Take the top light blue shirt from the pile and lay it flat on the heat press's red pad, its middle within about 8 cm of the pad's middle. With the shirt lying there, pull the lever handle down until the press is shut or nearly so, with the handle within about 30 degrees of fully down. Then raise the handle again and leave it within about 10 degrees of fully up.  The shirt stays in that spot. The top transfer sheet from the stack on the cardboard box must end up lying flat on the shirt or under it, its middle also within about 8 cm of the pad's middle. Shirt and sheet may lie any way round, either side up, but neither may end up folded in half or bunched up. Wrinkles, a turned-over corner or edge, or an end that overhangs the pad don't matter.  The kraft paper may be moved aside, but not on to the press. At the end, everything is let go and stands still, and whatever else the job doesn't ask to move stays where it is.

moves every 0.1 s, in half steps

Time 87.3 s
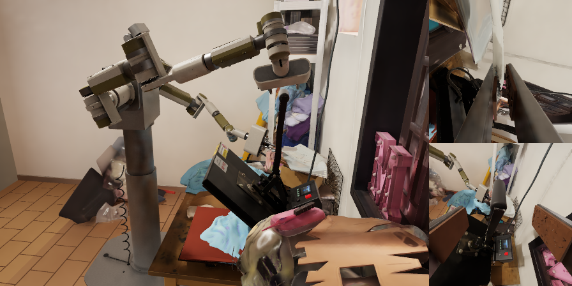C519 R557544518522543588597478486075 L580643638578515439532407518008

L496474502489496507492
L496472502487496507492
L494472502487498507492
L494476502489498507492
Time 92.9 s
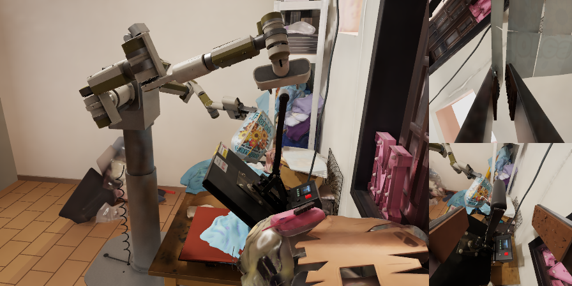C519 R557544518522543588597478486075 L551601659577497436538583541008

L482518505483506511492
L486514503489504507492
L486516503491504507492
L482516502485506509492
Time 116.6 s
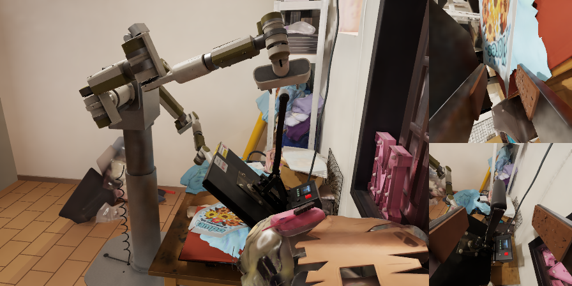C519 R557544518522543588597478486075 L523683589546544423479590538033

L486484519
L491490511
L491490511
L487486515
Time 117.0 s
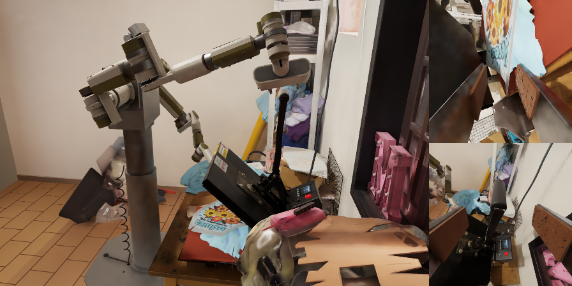C519 R557544518522543588597478486075 L521680592546544423479590538033

L485484517
L485484517
L485482517
L487484517
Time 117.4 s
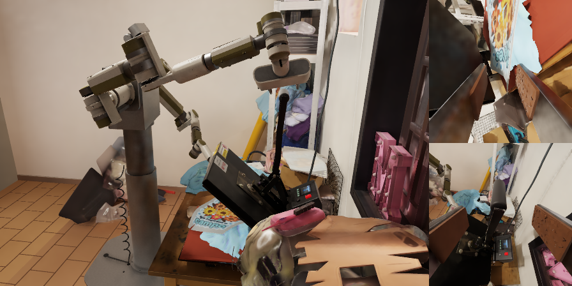C519 R557544518522543588597478486075 L518676596546544423479590538033

L487484515
L491490511
L496496504
hold
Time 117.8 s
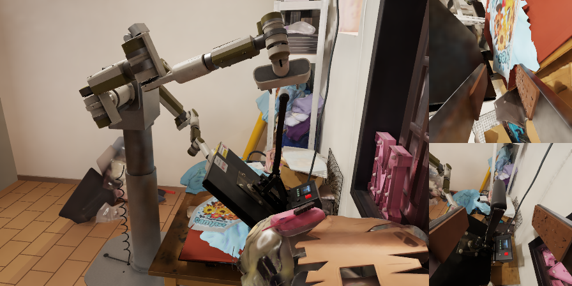C519 R557544518522543588597478486075 L516674597546544423479590538033

hold
hold
hold
L500500500500500500466
L500500500500500500466
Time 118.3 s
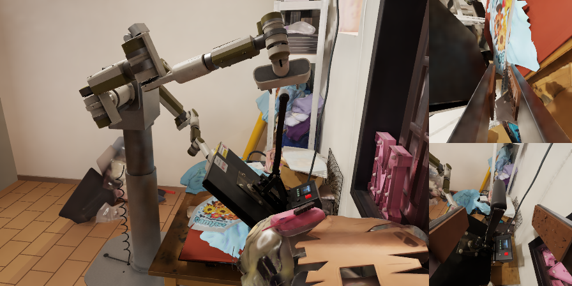C519 R557544518522543588597478486075 L516674597546544423479590538010

L500500500500500500488
L500500500500500500492
L500500500500500500492
L500500500500500500492
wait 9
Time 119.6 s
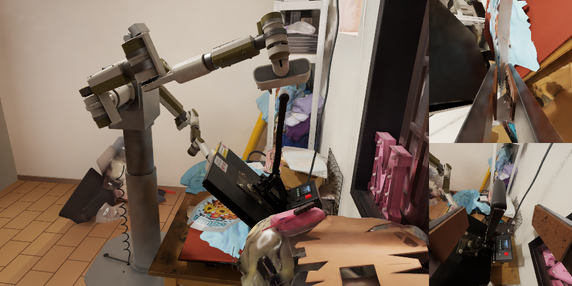C519 R557544518522543588597478486075 L516674597546544423479590538008

L505506490
L508510479
L508510475
L508510475
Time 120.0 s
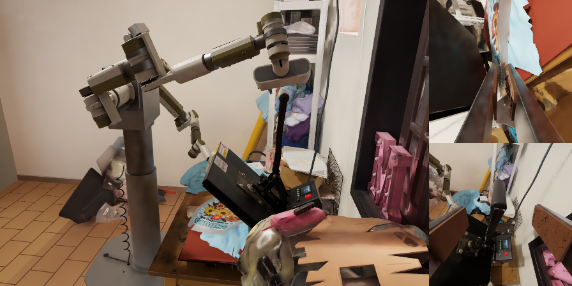C519 R557544518522543588597478486075 L517676594546544423479590538008

L510512475502500500492
L508512475
L506510475
L508512475
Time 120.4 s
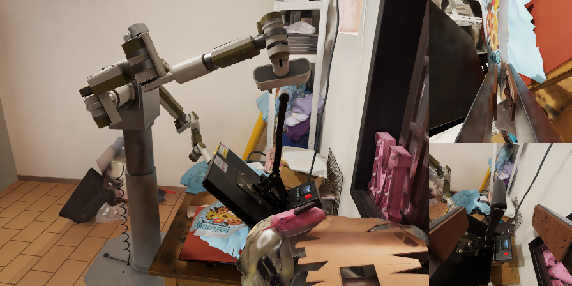C519 R557544518522543588597478486075 L519680589546545423478589539008

L510512475
L508512475500500502492
L506510477
L506512479502500502492
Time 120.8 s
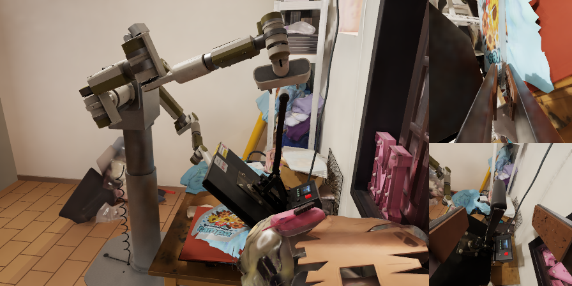C519 R557544518522543588597478486075 L520682584545546423478589540008

L506516481504500502492
L505516484504500502492
L505514484504500504492
L505512486
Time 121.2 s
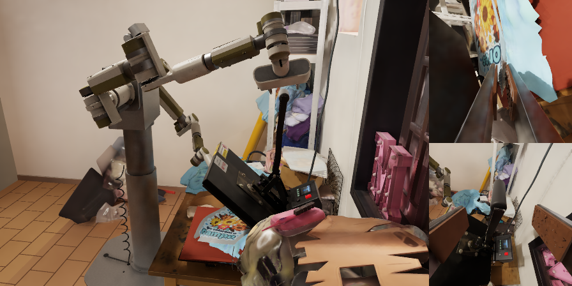C519 R557544518522543588597478486075 L522686581544549425476587542008

L505510486502500502492
L503508490
L501508492502500500492
L501510494502500502492
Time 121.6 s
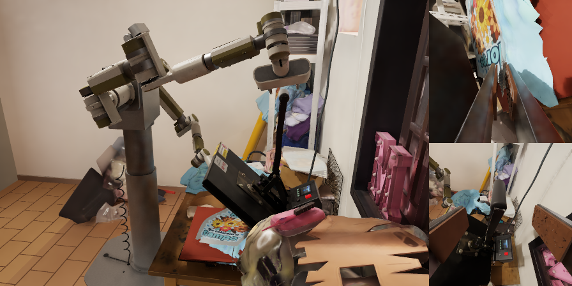C519 R557544518522543588597478486075 L523687579544550425475587544008

L501508492
L503508492502500500492
L503508494
L501506494502502502492
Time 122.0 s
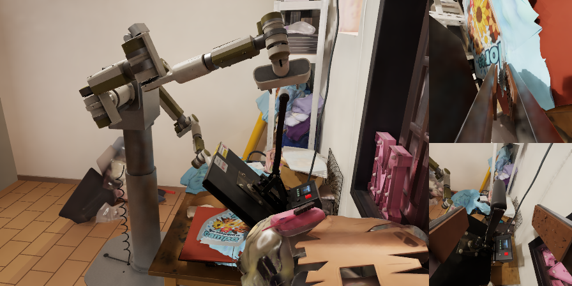C519 R557544518522543588597478486075 L523688577544551426475586544008

L502508496
L502506496
L502506498502500500492
L502508498
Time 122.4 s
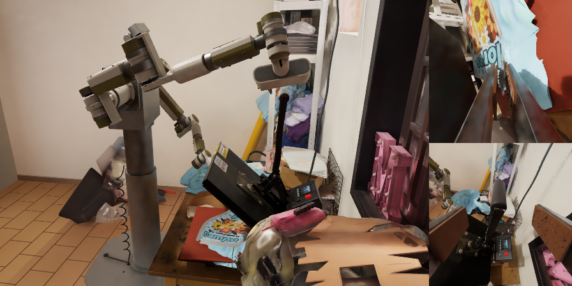C519 R557544518522543588597478486075 L523689575543552426475586545008

L502506498
L502506500
L502506500502500500492
L502506498
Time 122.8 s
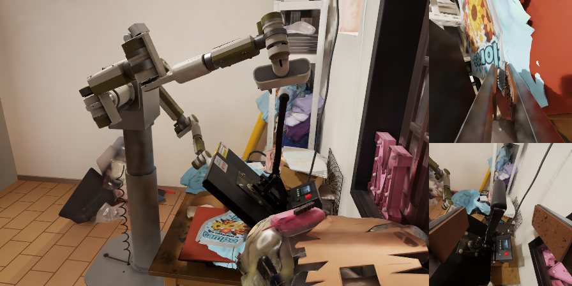C519 R557544518522543588597478486075 L524690575543552426475585546008

L502506498
L502506500502500500492
L502504500
L502504498
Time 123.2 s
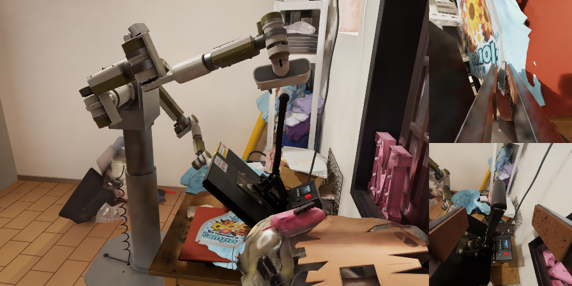C519 R557544518522543588597478486075 L524691575543553427474585546008

L502506498502500500492
L502506498
L500504500
hold
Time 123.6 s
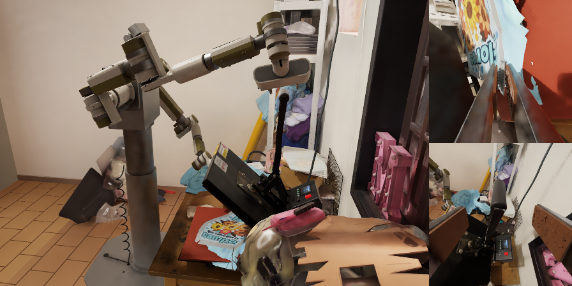C519 R557544518522543588597478486075 L524691574543553427474585546008

hold
hold
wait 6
L502502500502500502514
L502500500502500502513
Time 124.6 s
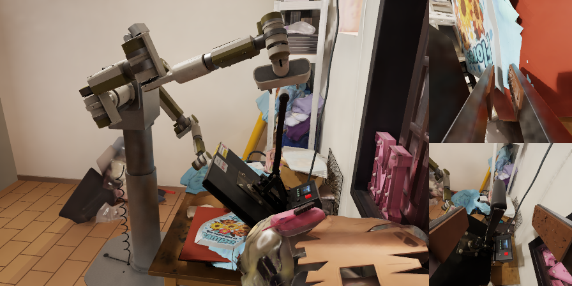C519 R557544518522543588597478486075 L524693575543555428474584548018

L500498498498500500505
hold
hold
hold
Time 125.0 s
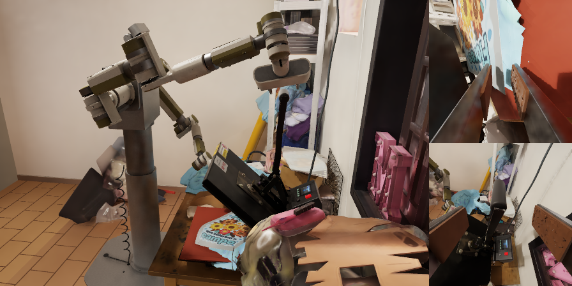C519 R557544518522543588597478486075 L524692575543554427474584547021

hold
hold
hold
hold
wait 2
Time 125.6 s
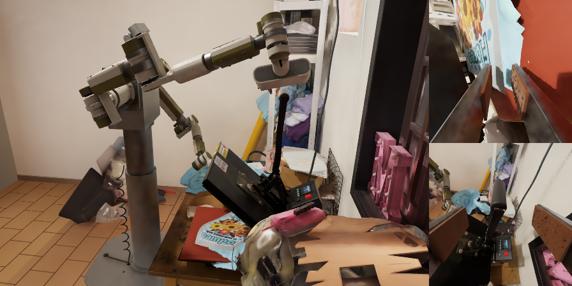C519 R557544518522543588597478486075 L524692575543554427474584547021

L497500508
L491498515
L491498517
L493500515
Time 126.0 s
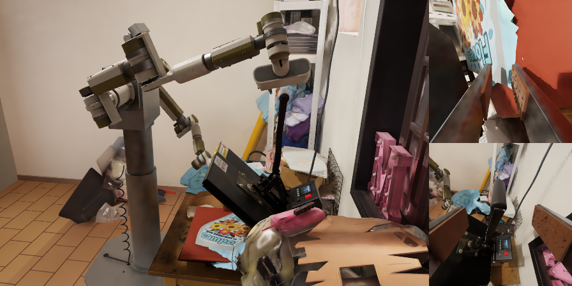C519 R557544518522543588597478486075 L523692578543554428474584547021

L493500513
L493500511
L495500508
L497500508
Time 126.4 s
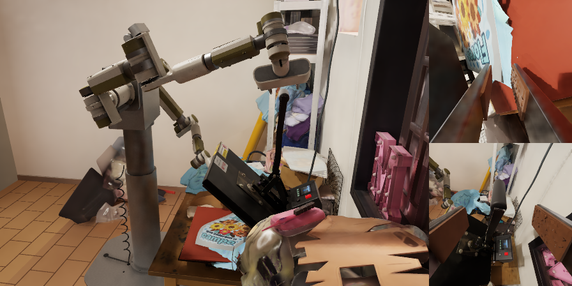C519 R557544518522543588597478486075 L522692580543554428474584547021

L497500508
L497500508
L497500506
L497500506
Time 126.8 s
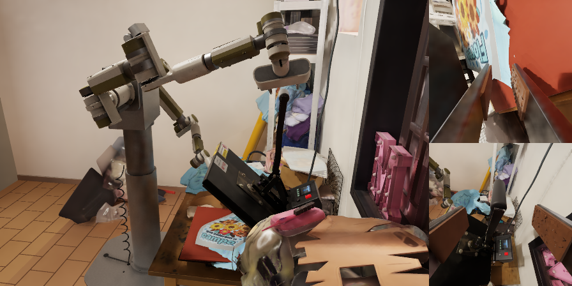C519 R557544518522543588597478486075 L521692581543554428474584547021

L497500506
L497500506
L498500504
L498500504
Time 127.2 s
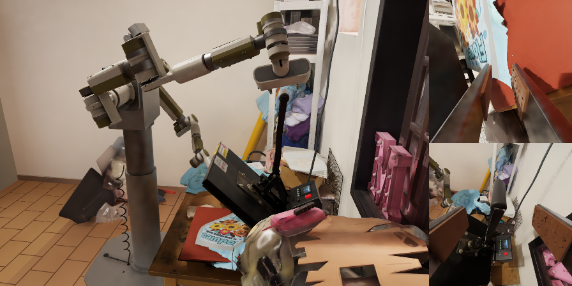C519 R557544518522543588597478486075 L521692582543554428474584547021

L498500504
L499500506
L496500504
L498500504
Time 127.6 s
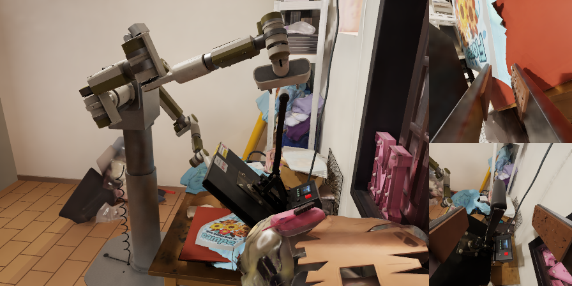C519 R557544518522543588597478486075 L520692583543554428474584547021

L498500504
L498500504
L496500504
L497500506
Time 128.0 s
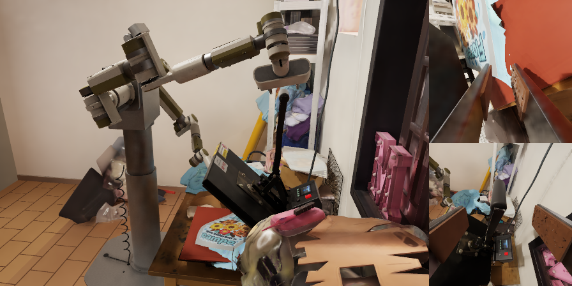C519 R557544518522543588597478486075 L520692584543554428474584547021

hold
hold
hold
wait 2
L497490506500500500508
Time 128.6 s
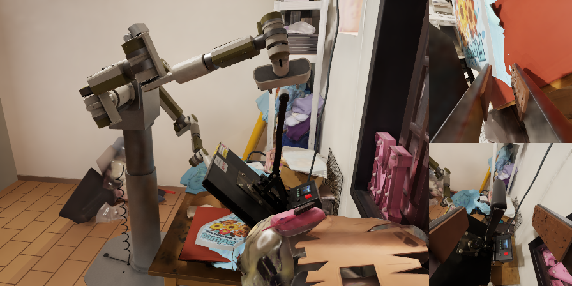C519 R557544518522543588597478486075 L519691584543554428474584547024

L493480511500500500508
L491478515
L495486510
L495486510
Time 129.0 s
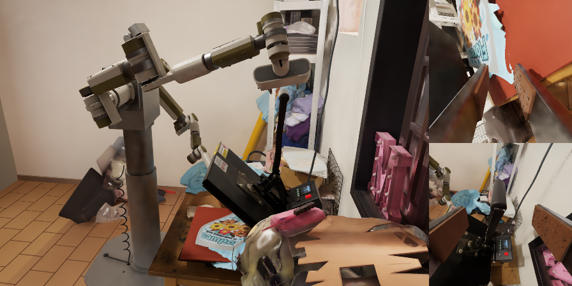C519 R557544518522543588597478486075 L517688587542554428473584547028

L493482513
L493480515
L491478515
L491476515
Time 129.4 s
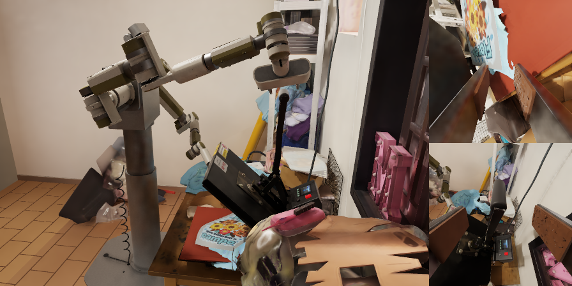C519 R557544518522543588597478486075 L515684590543554428473584547028

L495484510
L495486512
L493480515
L493478515
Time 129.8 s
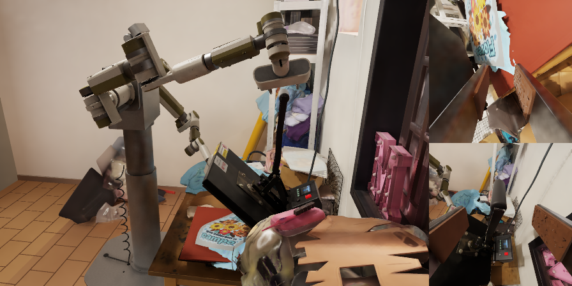C519 R557544518522543588597478486075 L514680592543554428473584547028

L493480515
L491478515
L495486510
L498496504
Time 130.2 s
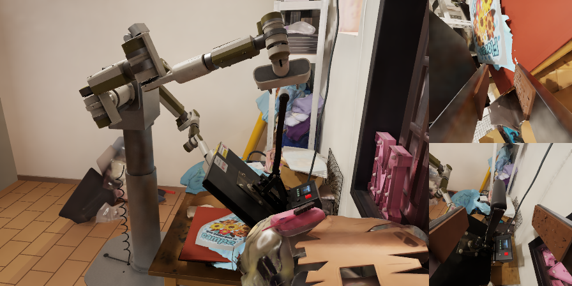C519 R557544518522543588597478486075 L512676595542554427473584547028

hold
hold
hold
hold
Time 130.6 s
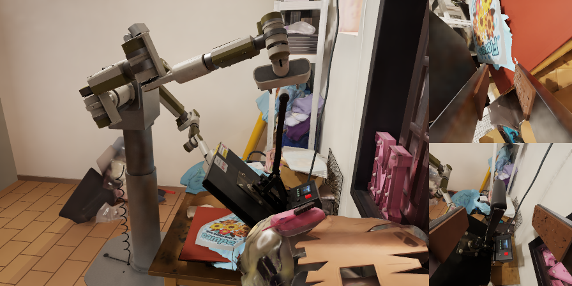C519 R557544518522543588597478486075 L512676595542554428473584547028

hold
hold
hold
hold
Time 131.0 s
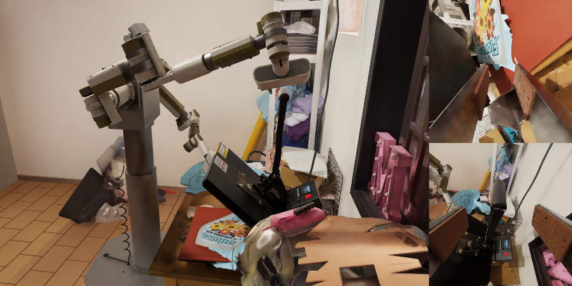C519 R557544518522543588597478486075 L512676595542554428473584547029

hold
hold
hold
hold
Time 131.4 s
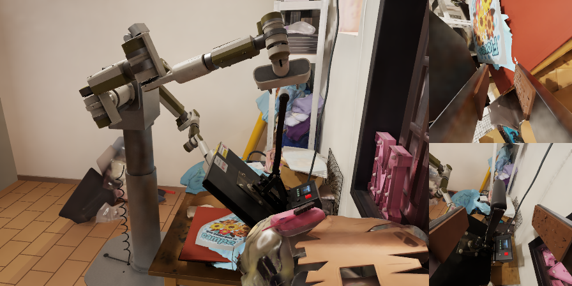C519 R557544518522543588597478486075 L512676595542554428473584547029

done
